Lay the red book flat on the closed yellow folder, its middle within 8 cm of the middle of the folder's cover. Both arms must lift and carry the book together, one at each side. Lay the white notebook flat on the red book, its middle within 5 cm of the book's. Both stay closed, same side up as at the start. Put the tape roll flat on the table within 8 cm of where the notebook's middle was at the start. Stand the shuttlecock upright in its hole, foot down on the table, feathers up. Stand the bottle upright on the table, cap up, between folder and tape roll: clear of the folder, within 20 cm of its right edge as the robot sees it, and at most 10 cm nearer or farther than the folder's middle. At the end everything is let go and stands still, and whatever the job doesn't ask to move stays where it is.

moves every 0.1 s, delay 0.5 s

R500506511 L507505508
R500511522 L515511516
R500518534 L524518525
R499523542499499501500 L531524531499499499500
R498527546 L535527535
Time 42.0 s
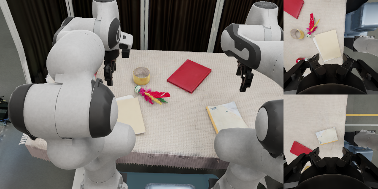C547 R596702452501600499492499400085e585616336 L471703461500600497491497400085e460615347

R497522538497499501500 L529523529497498499500
R497522539497499502500 L530523530497498499500
R497522542 L531523532498498499500
R497523546 L534524535
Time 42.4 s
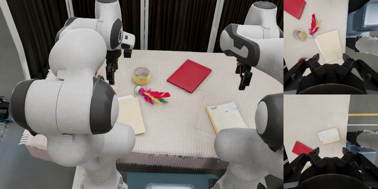C547 R597705459501600502492502400085e585614342 L475705466500600499490499400085e461614351

R497520538 L529521529498498498500
R496522540 L530522530498498498500
R496523542 L531524532498498498500
R496524546499499502500 L534525535498498499500
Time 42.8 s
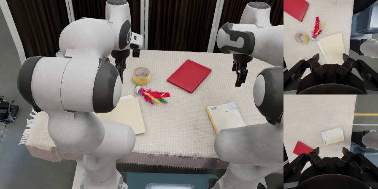C547 R597711471501600501492501400085e587609358 L483712475500600499491499400085e462610364

R496521538 L530522529
R496523540 L531524530498498499500
R497524542 L531525532
R497525546499499502500 L533526535
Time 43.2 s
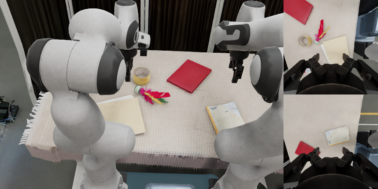C547 R597716480500600500493500400085e588608369 L489716482501600499491500400085e464608375

R497522539 L528523529499498499500
R497523540 L529524530
R497524543500498502500 L530525532
R496525547500498502500 L532527535
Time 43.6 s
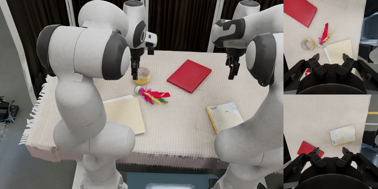C547 R597722491500600500493500400085e589609382 L497722490502600499492499400085e467608387

R496522539500498502500 L527524530499499500500
R497524540499498502500 L527525532
R497525543499498502500 L528526534500498500500
R497526547500498502500 L531528537
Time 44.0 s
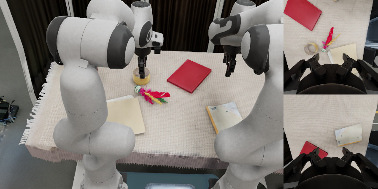C547 R597727501499600500493500400085e589611395 L504727498503600499493499400085e469610398

R497523540 L526524531
R497525541 L528526531
R497525543 L529527533
R497526547500498502500 L531528537
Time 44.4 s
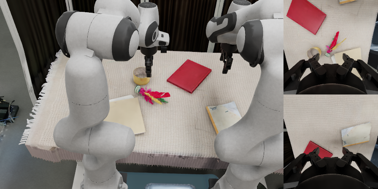C547 R596733513498600500494500400085e590616407 L513733507505600499494499400085e472614410

R497523540499498502500 L527525532
R497524540499498503500 L527526532500499500500
R497524539498498503500 L526525531
R497522537498498502500 L525524531
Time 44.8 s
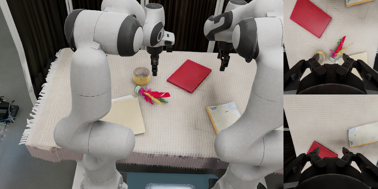C547 R596738522498600501494501400085e591621416 L519738513505600499494499400085e475618418

R498520533498499502500 L523522529
R498518527498499502500 L520520524
R497515522498499502500 L516518520500498501500
R497512518497499502500 L513515517
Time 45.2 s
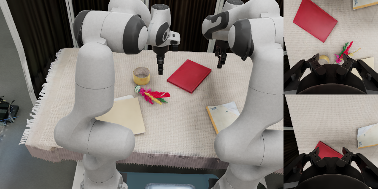C547 R596744535497600502495502400085e591629426 L527744522506600499494500400085e479625428

R497510515497499502500 L510513514
R497509513497499502500 L508512513
R497509511498499502500 L507511511
R497509510498499502500 L507511510
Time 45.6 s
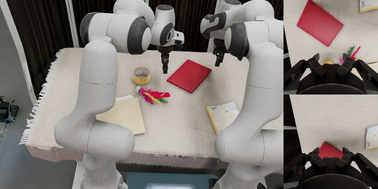C547 R596748542497600503495502400085e591635432 L532747527507600500495500400085e481629433

R497510509498499502500 L507511510
R497508507497499502500 L505510508499499503500
R497507504497499502500 L503509506499499503500
R497506503498499502500 L501508504499499503500
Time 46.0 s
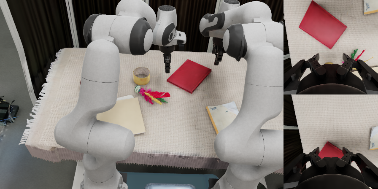C547 R596750546496600502495502400085e592639435 L535749531508600501496501400085e482632436

R497505501498499502500 L500507503499499503500
R497504500498499502500 L499506502499500503500
R497504500498499502500 L499506502499500503500
R498504500 L500506502
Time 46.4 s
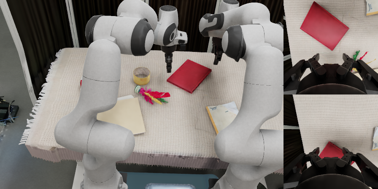C547 R596751548496600502495502400085e592641437 L537750532508600501496501400085e483634437

R499503500 L500505502
L500503501
hold
hold
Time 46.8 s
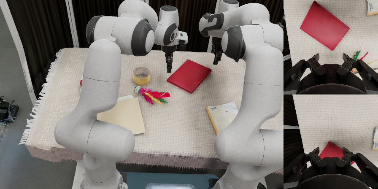C547 R596751548495600501495501400085e592642437 L536751533507600500496501400085e484635438

hold
hold
hold
hold
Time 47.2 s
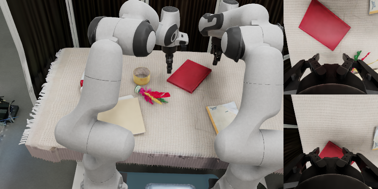C547 R595752548494600500496500400085e592643438 L537753533505600500496500400085e484636439

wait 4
R502514498 L501514498
R504529497 L503528498
R505537496 L504537498
R504542498 L505542500
R502539501 L505540502
R500533502 L505534504
R499526503 L505528505
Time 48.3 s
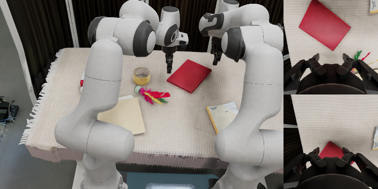C547 R595754548494600500496499400085e592644439 L536754533505600499496499400085e485637440

R499520504 L505522507
R499515505 L504517507
R499513505 L504515508
R499511505 L504513508
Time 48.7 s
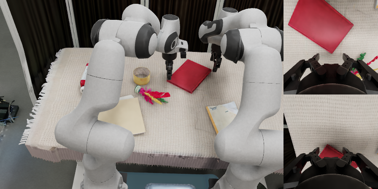C547 R596765546494600498496497400085e593648441 L537765531504600498495498400085e486641443

R498511505 L506512508
R496511505 L508512508
R495511505 L509512508
R496509505 L508510508
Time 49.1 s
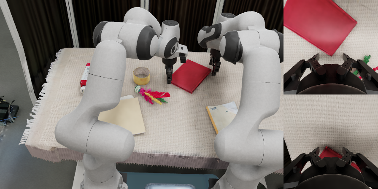C547 R596770546494600498496497400085e593650443 L537770531504600498495498400085e487644444

R498506505 L506508508
R499504505503501499500 L504506509
R500503505503501499500 L503505509
R500503505503501499500 L503505507
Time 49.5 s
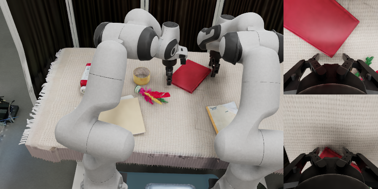C547 R595773546494600498496498400085e593651443 L538772531504600498495498400085e488645445

R500503505 L502504504
R500503503 L502502501
R499503501
R500502500
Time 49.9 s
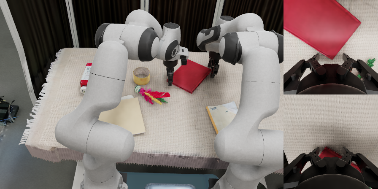C547 R595773546494600498496498400085e593652444 L539773532505600499496499400085e488647446

hold
hold
R501499498
R501499499
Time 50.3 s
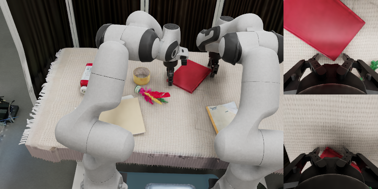C547 R595774547494600500496500400085e593652444 L540774533505600500496500400085e489648446

hold
hold
hold
hold
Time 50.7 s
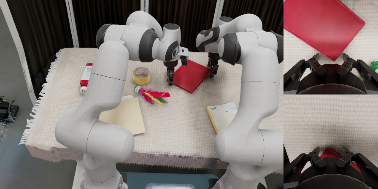C547 R595774547494600501496500400085e592653444 L540774533505600500496500400085e489648446

hold
R499503499 L500501499
R497507499 L501503499
R497508499 L502503499
R497507499 L503503500
R497507500 L504504500
R497506501 L504505500
R496505502 L505505501
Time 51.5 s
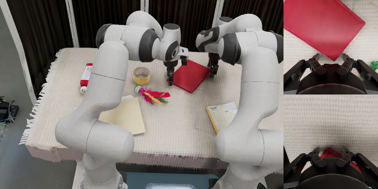C547 R595775547495600500495500400085e592653444 L540774533505600500496500400085e489648446

R496505502 L505505502
R495505502 L505505502
R494505501 L506505504
R493504500 L508504505
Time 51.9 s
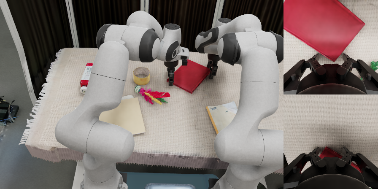C547 R594776546495600500495500400085e592653444 L541774533505600500496500400085e489648446

R492503500 L510504505
R491503499 L510503505
R492503499 L508504503
R494503499 L506504502
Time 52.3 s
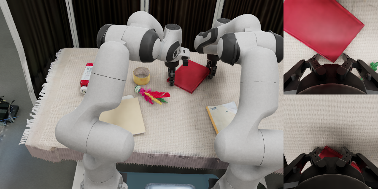C547 R593776546495600500495500400085e591653444 L541774533505600500496500400085e490648446

R495503499 L505505502
R495503499 L505505502
R495503499 L505505502
R495503499 L505504502
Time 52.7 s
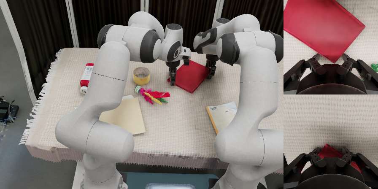C547 R591776546495600501495500400085e591653444 L543774533505600501496501400085e490648446

R495503499 L505504502
R495503499 L505504502
R495503499 L505504502
R495503499 L505504502
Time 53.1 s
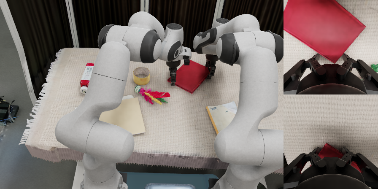C547 R591776546495600501495500400085e591653444 L543774533505600500496500400085e490649446

R495503499 L505503502
R495503499 L505503502
R495503499 L505503502
R494499498 L506499502
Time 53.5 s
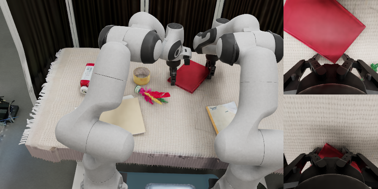C547 R591776546495600501495500400085e591652444 L543774533504600499496499400085e491649447

R493496498 L508495502
R492488498 L508487502
R492480498 L507479501
R492467497 L507465501
R493454496 L506452501
R493460494498498500500 L506455499
R492470491497498500500 L506464497
R492483489496498500500 L506476495
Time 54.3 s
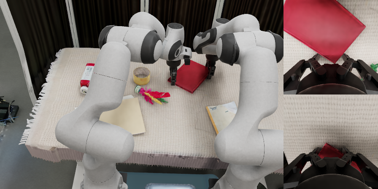C547 R591775547495600501494501400085e591651444 L543774534504600499496499400085e491649446

R493492488496498500500 L506485494
R493495489495498500500 L506489494
R493495489496498500500 L506489495
R493494491496497500500 L506488496
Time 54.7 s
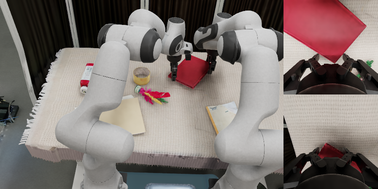C547 R591766549495600504494504400085e590648442 L543765535503600499496500400085e490647445

R492494492497497500500 L506488497
R492494492497497500500 L506488497
R493494492497497500500 L506488497
R493494492497497500500 L506488497
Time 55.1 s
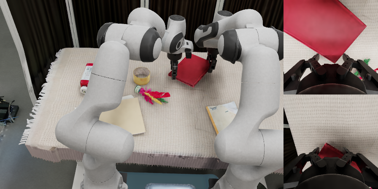C547 R592765548495600503493503400085e590647441 L543765535503600499496499400085e490645444

R493494492497497500500 L506488497501501497500
R493494492497497500500 L506488497501501497500
R493494492497497500500 L506488497501501497500
R493493492497497500500 L506488497501501497500
R493493492497497500500 L506488497501501497500
R486484493497498500500 L500478499501501497500
R479475494497498500500 L493468501501501497500
R465460494497499500500 L479452502501502497500
R452448494496499500500 L468440502501503497500
R446455486496499500500 L461446495501503497500
R444466479496499500500 L460458487501502496500
R448479472496499500500 L464472480501502495500
R451490466496499500500 L467483474501502495500
R453495463496499500500 L469489472502503495500
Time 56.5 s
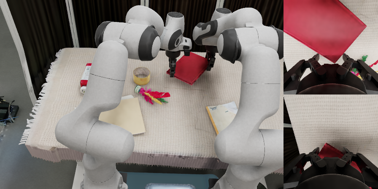C547 R586759549495600504492503400085e588644439 L538758536502600498495498400085e487641442

R453496463 L470491472503503494500
R462496471498499500500 L479491478503502494500
R460495472 L478490478503502494500
R458494472500500501500 L476490478504502495500
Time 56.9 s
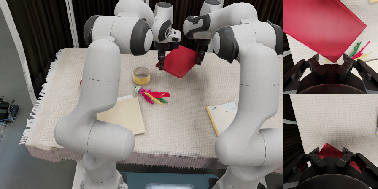C547 R571750545495600503491502400085e583639435 L523749533501600497493497400085e481633437

R453494471 L472490476504502495500
R460493475 L479490479504501495500
R458493474 L477490478503501495500
R457493474500499500500 L475491478504501495500
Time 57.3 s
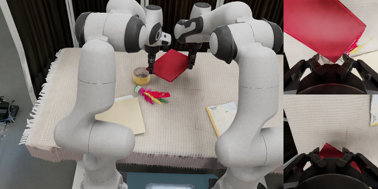C547 R560751537495600500489500401085e579635431 L511749526501600496491496401085e475627432

R453493472 L472491477504502495500
R459493477 L478492480504501495500
R457493476501499501500 L477491480504501495500
R456493475 L476491479504501496500
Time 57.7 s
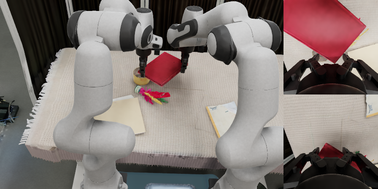C547 R551752531495600500487500401085e576632429 L502749521501600496489496401085e472623428

R453493473501500501500 L472492477504502496500
R460493478 L479492480504501496500
R458493477 L478492479504501496500
R456493477501499500500 L476492479504501496500
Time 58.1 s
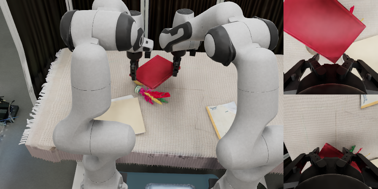C547 R539752524495600500486499401085e572630425 L490749515502600496488496401085e469619423

R452493475 L472492477504501496500
R458493479 L479492481504501496500
R458495477502499501500 L478494478504501497500
R457496476 L479496476504501497500
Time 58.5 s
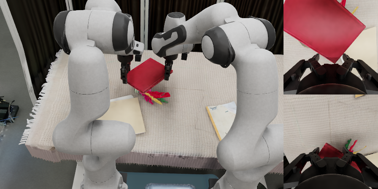C547 R530752518495600500484499401085e570629423 L481749510502600496486496401085e466617419

R455498473 L476497473504501497500
R454500469502499501500 L475501469504501497500
R454503467 L475503466504501497500
R458503468502499501500 L480504466504501497500
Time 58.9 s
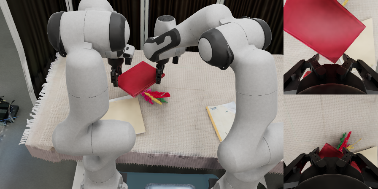C547 R520752511496600499483499401085e566628421 L470749505503600496484496401085e464615415

R461506467 L484508464504501497500
R463508466 L486510462504501497500
R466508468502499502500 L490511464503500497500
R466509467502499502500 L489512462503500498500
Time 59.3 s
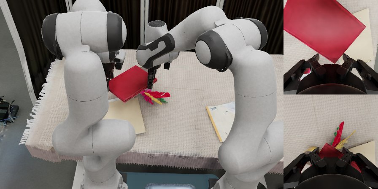C547 R510754503496600499481499402085e563627418 L459751498503600496483496402085e462613411

R465509467502499502500 L489513462503500498500
R466508469503499502500 L490511463503500498500
R464509469503498502500 L489512462503500498500
R464508471503498502500 L490511464503501498500
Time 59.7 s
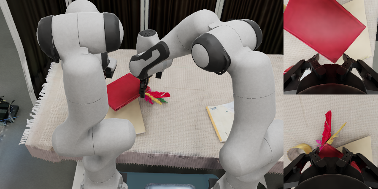C547 R502759492497600499480498402085e560627416 L451756488504600496481497402085e460612408

R466508475503498502500 L491510466503501499500
R469506481503498503500 L495507471
R472506487502498503500 L498507476
R474506492502498503500 L501506480
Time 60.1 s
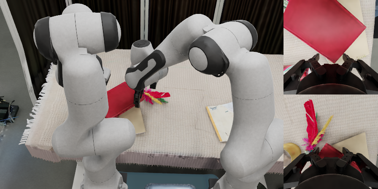C547 R496764482497600499479498402085e557627414 L445762479504600496481497402085e458612407

R475506496502498503500 L502506483
R475506498503498503500 L503507484
R475506498503498503500 L503507485
R476505499503498503500 L503508485
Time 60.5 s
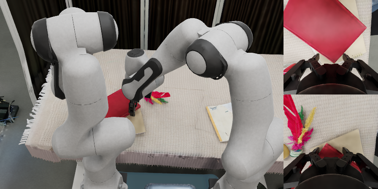C547 R491767473497600499478498402085e554627412 L440765471504600497480498402085e457612407

R477506501503498503500 L504509488
R478506503503497503500 L506510490
R479505505503497503500 L507509491
R480503506502497503500 L508507492
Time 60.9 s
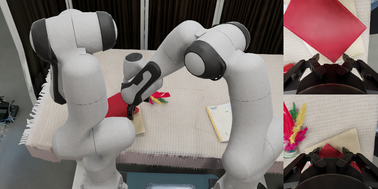C547 R490770470497600499478498403085e553628412 L439767469504600498480499402085e456612407

R481501507502497503500 L508505493
R481501507502498503500 L508503493
R481501507502498503500 L509503493
R481501507502498503500 L508502493
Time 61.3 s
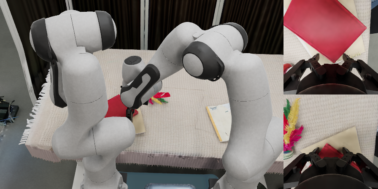C547 R489772469497600499478499403085e552629413 L438769467504600499480499402085e456613409

R481501507502497503500 L508502493
R481501507502497503500 L508502494
R481501507502497503500 L508501494
R481501507502497503500 L508501494
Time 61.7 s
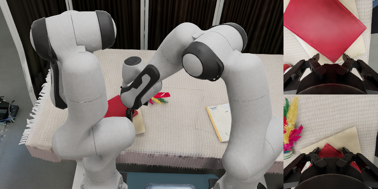C547 R489772469497600499478499403085e552629413 L438770467504600499480500402085e456613410

R481501507502497503500 L508501494
R481501507502497503500 L508501494
R481501507502497503500 L508501494
R481501507502497503500 L508501494
R485501507502497503500 L506501493
R490501507502497503500 L503501493
R499500507502497503500 L497500492
R509499507502497503500 L492500492
R514488507502497502500 L486488492
R520476507 L480477492
R520455508 L481456491
R516435509 L485438489
R522432509500496501500 L501436485500498499500
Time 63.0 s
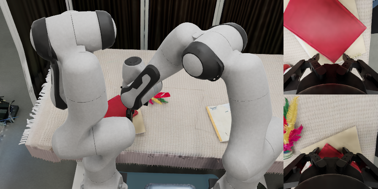C547 R489772469496600500478499402085e552628412 L438770467504600499480500402085e456613409

R530437509500494501500 L515441481500495499500
R540457510500491501494 L530462475500493500500
R548475511500490501494 L541481470499492500500
R548488511499490501500 L545494468498492501500
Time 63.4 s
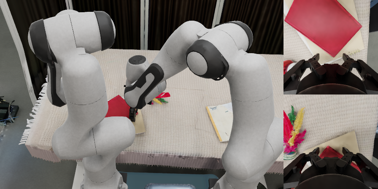C547 R493765469496600501478500402085e557624409 L434763469505600499479500402085e457611402

R547494511499490501500 L546501468498491501500
R545494512500489502500 L546502470498490500500
R542493513501489502500 L544501473499490500500
R542491514501489503492 L544500474500490500500
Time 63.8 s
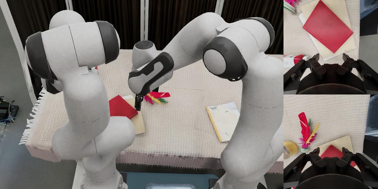C547 R502751472495600502484501401079e565617402 L440748468506600501485502401085e461608386

R542491516502489503492 L543500475500489500500
R542491517502489503494 L542500475500489500500
R543491517502489502500 L542501475501489500500
R543492517502490502500 L541502476501489501500
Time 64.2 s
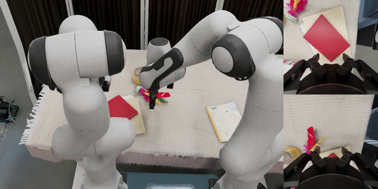C547 R515751473495600499493499400079e570615399 L455748464505600499493500400085e464608379

R542492517502490502500 L540502476501490501500
R542492516502489503492 L539502478501490501500
R542492516502489503492 L538502479501489501500
R542491516502489502495 L538503480501489501500
